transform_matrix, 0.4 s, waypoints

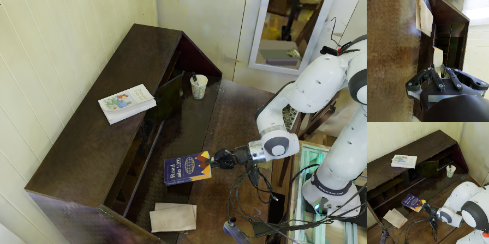R 461 60 94, 88 30 -36, 34 13 93, 26. Camera 378 709 1137, 18 -61 -77, -96 -29 0
matrix: -0.326 0.342 0.881 0.461 0.945 0.127 0.301 0.060 -0.009 0.931 -0.365 0.094; gripper: 0.026

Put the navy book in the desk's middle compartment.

matrix: -0.112 0.285 0.952 0.552 0.994 0.037 0.106 -0.079 -0.005 0.958 -0.288 0.119; gripper: 0.000
